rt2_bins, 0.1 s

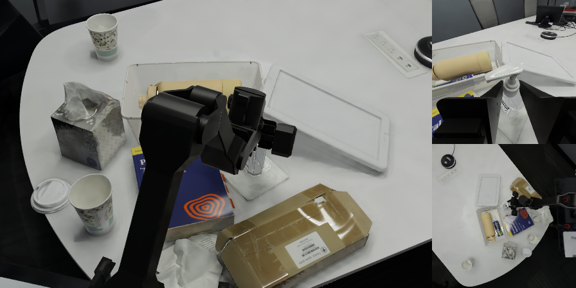R 528 -105 152, 85 -9 -51, -10 -99 -1, 23. Camera -247 -179 922, 67 14 -73, 20 -98 0

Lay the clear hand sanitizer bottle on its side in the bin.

0 128 128 133 135 133 125 254
